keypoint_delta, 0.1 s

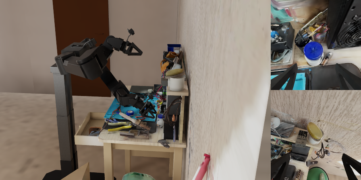R 25 374 1617, 93 37 -9, 2 -28 -96, 99. L 122 821 1783, 81 56 -18, -21 -1 -98, 72. Camera 892, 0 34 94, 100 0 0

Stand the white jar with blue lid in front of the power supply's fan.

L523519498501503507497503499
